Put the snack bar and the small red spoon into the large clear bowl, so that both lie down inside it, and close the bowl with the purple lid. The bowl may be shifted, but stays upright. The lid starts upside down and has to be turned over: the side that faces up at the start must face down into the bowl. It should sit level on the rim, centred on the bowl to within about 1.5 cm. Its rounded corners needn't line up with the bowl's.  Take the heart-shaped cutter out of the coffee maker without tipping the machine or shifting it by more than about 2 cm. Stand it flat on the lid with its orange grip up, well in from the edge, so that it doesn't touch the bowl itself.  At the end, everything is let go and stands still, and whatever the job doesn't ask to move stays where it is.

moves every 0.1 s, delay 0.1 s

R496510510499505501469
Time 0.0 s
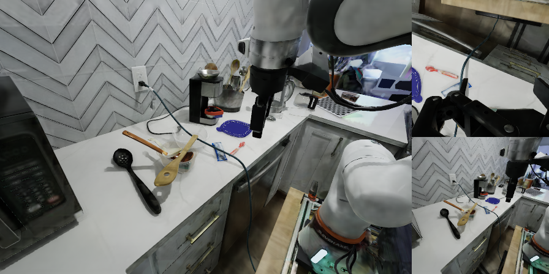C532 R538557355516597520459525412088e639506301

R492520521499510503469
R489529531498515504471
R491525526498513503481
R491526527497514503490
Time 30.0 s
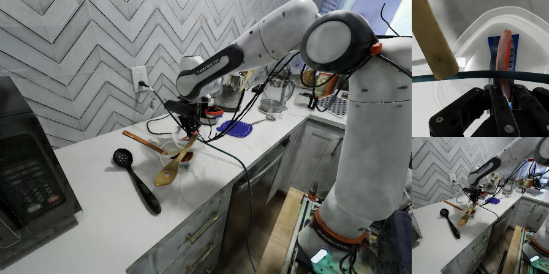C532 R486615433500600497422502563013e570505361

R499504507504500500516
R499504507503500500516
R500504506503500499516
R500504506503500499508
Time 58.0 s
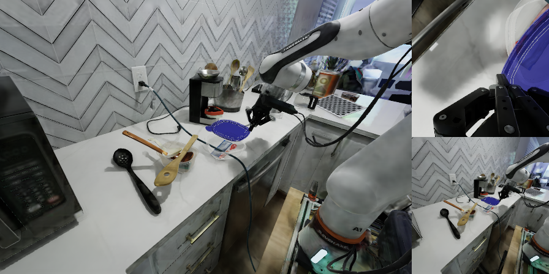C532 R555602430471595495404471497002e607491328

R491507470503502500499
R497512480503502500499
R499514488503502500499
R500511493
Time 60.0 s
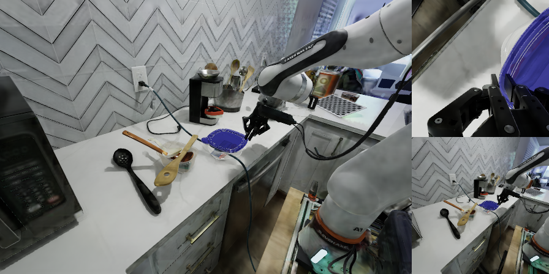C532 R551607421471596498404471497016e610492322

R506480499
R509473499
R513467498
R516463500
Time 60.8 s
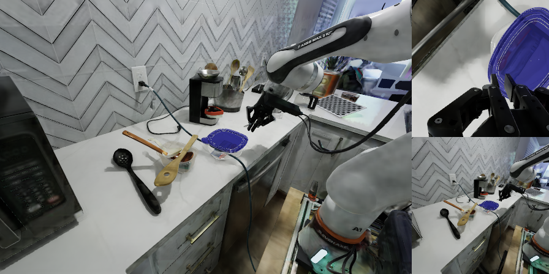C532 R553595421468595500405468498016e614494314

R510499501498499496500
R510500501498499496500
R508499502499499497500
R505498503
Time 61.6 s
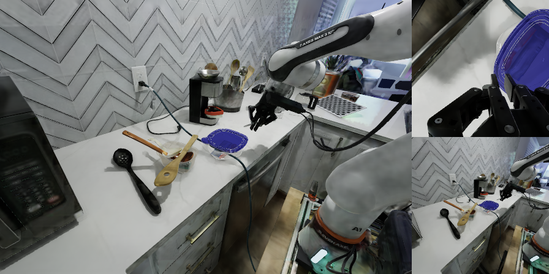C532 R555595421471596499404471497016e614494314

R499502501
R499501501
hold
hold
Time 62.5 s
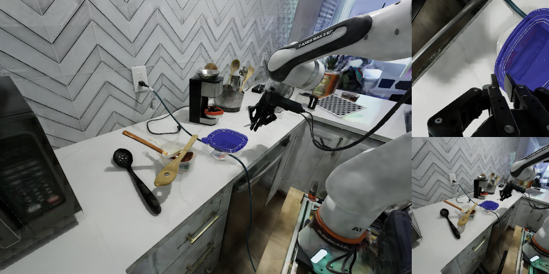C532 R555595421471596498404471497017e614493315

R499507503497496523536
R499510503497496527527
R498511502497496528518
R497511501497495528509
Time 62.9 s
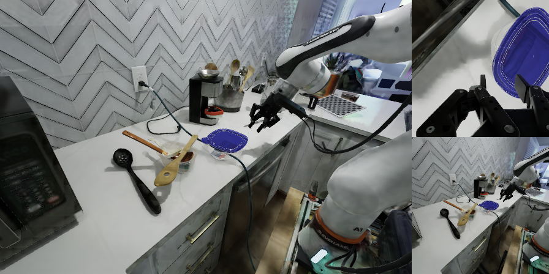C532 R557596423453588495412453496049e616493318

R496509501497495528500
R495509503497495528500
R495507505497496528500
R496507508498496527500
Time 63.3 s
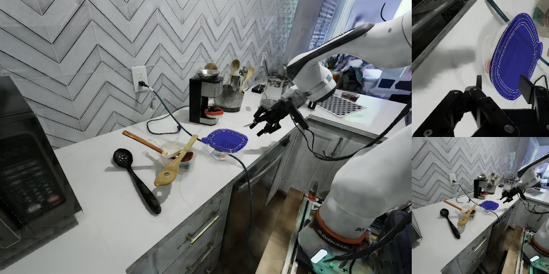C532 R557599422431571489429430495055e618493326

R497507511498497527500
R498509513498497526500
R499511514498497525500
R500514515499497525500
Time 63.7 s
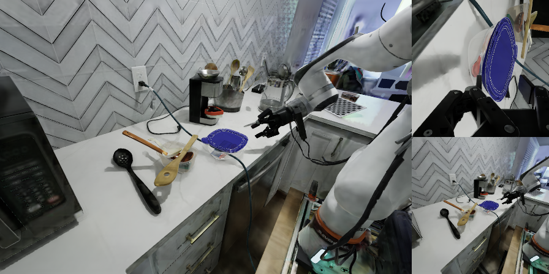C532 R557599422414548483452412496055e613493339

R500516516499497524500
R500519516499497523500
R498521515499498518500
R495521513500499514500
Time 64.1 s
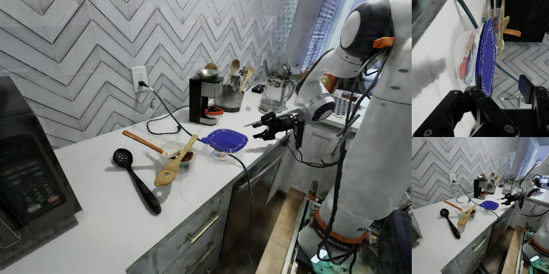C532 R557599423405523478477403497055e598497358

R490517510501500509500
R487511508501501505500
R487505507502502503500
R491499507502503503500
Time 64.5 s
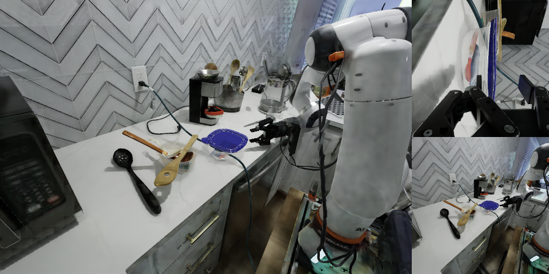C532 R554605424404516475484401498055e589504371

R492498506502503502500
R491498505502504502500
R489499504502504502500
R487500503502504502500
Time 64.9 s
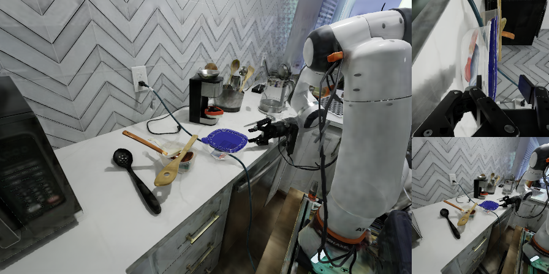C532 R552605424404515475485401498055e588504372

R488501503502504501500
R491501503502504501500
R494501503502504501500
R495502504502504501500
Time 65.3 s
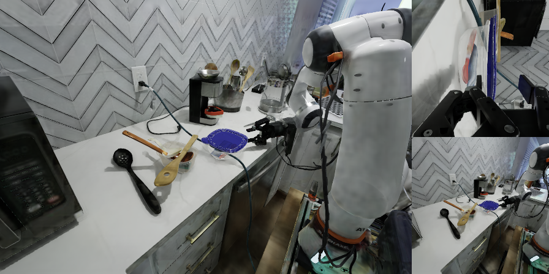C532 R550605424405514474486401498055e588504372

R496502504502505501500
R496502504502505501500
R497502503502504500500
R498501501501503500500
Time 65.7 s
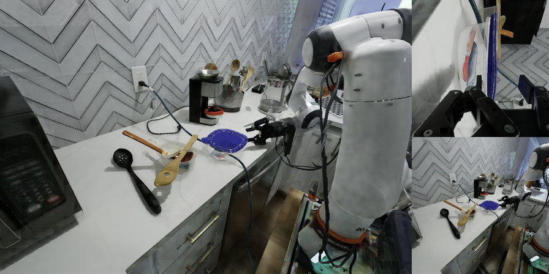C532 R550605425404514476486401498055e587504372

hold
R499497499
R500496499
R500496500
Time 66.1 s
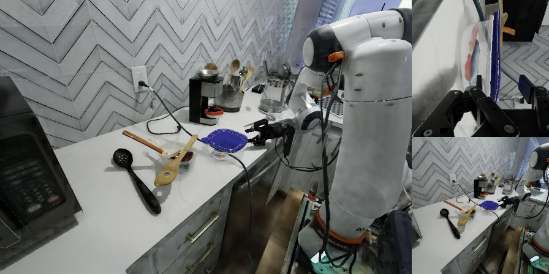C532 R549606425404514478486401497055e588504371

R500497500
hold
hold
hold
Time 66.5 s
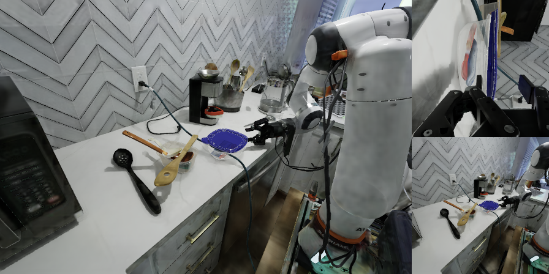C532 R549605425403514478487401496055e588503370

hold
hold
hold
hold
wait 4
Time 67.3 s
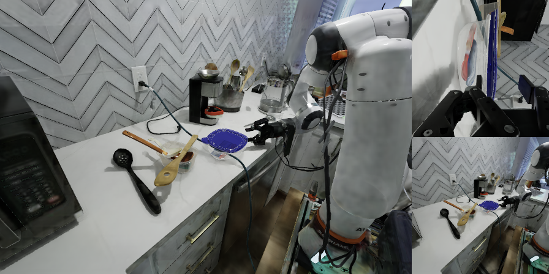C532 R549605425403514478487401497055e588503370

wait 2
R501501500500499500460
R501501500500499500460
R501501500500499500460
R501501500500499500460
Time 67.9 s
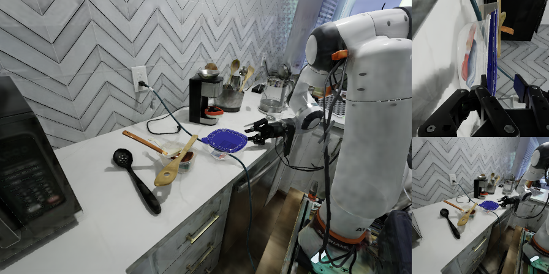C532 R549605425403514478487401497038e589503370

R501501500500499500467
R501501500500499500477
R501501500500499500486
R500501500501499500491
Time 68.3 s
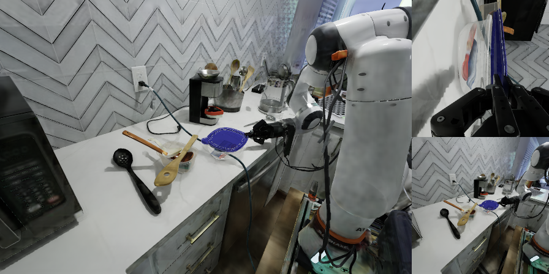C532 R549605425403514478486401497009e588503370

R500500500501499500492
R500499499501499500492
hold
hold
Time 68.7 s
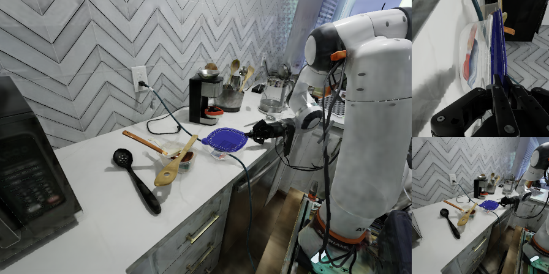C532 R549606425404514478486401497009e588504370

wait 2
R500493499
R500487499
R500473500
R500458500
R500444500492503499492
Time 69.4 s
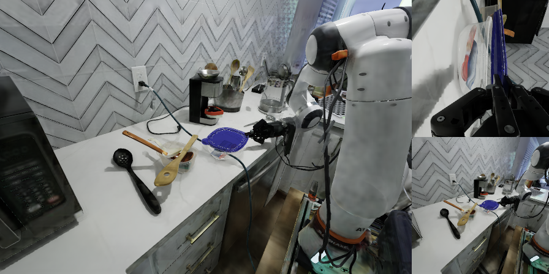C532 R549604425404515476486401496009e590503369

R499436500484505496492
R498437500478506494492
R497440498475507494492
R497458496459509490492
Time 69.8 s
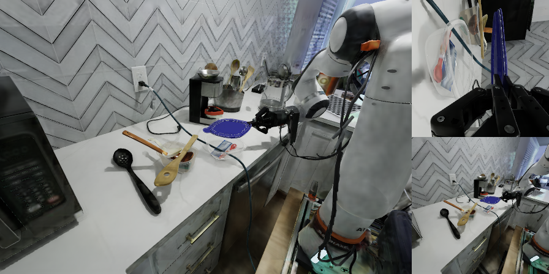C532 R550589426404515475482402510009e597497359

R497475494444511486492
R496490494435512484492
R496498494448510487492
R495500496444510486492
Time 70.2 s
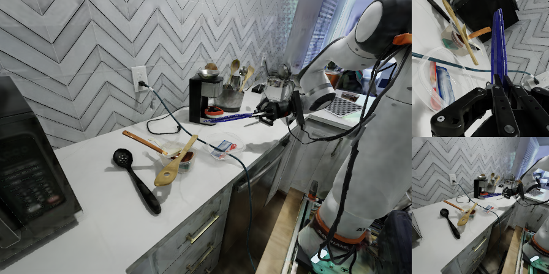C532 R550580426404514476474422557009e603494352

R496500496438511484492
R496499497432512483492
R496499497446510486492
R496499497444510486492
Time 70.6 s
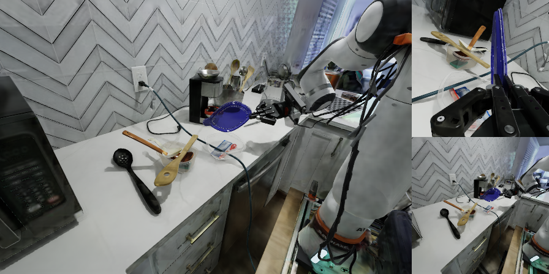C532 R550581425404514476473471592009e603494351

R496498497438511484492
R496498498432512483492
R497498498447510487492
R497497498444510486492
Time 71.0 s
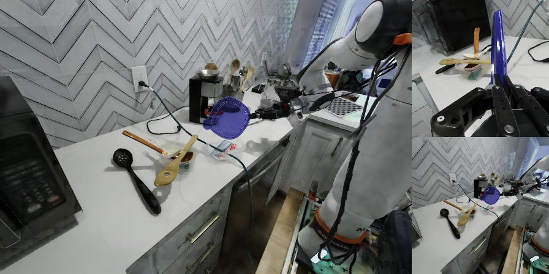C532 R550581425404514476481531593009e603494351

R498497498438511485492
R498497498431512483492
R498497498446509487492
R498496498444510487492
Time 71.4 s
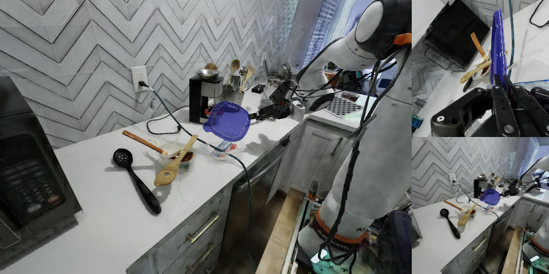C532 R550582425404515477497579561009e603494351

R498496498438511485492
R498510497450508490492
R497525496468506497492
R497536495483504502492
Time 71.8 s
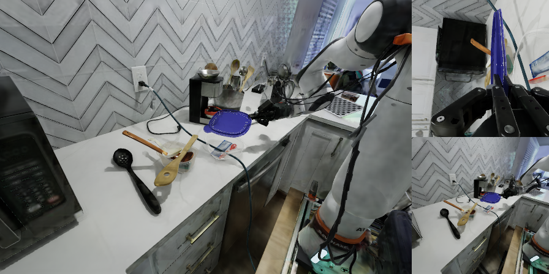C532 R550582425404515476512598515009e602495353

R496534498490503503492
R495532501494503503492
R495527504497503503492
R495522506498503504492
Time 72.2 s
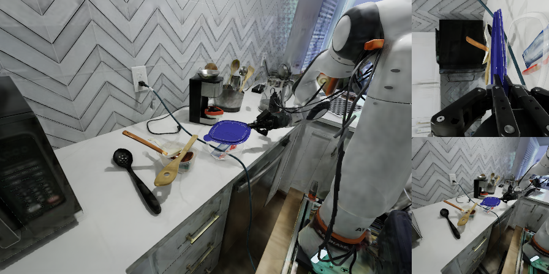C532 R550593422404512475512599503009e597498360

R496517507499503504492
R497514508499503503492
R497511508500503503492
R496509509500503503492
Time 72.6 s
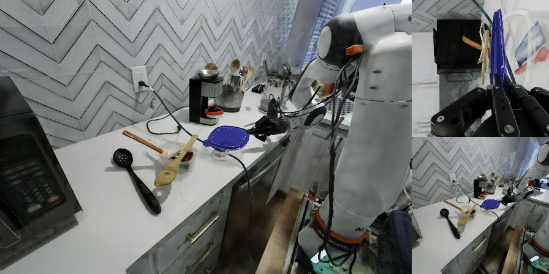C532 R550599421404511475511599502008e593501366

R496507509500503503492
R496507508500503502492
R496507508500503502492
R497506508500504502492
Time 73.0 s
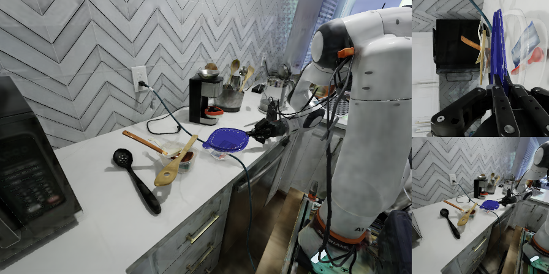C532 R549601421404510475510600502008e591502369

R497505508500504502492
R497504508501503501492
R497503508501503501492
R497503508501503501492
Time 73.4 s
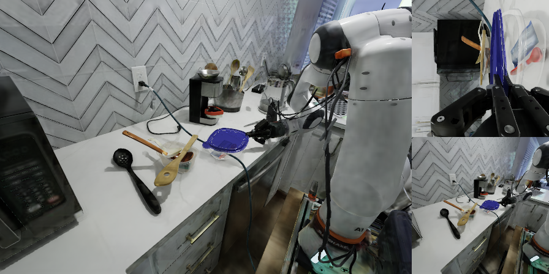C532 R550602421404509475509600502008e590503370

R497503508500503501492
R497502507
R498502505
R499501503
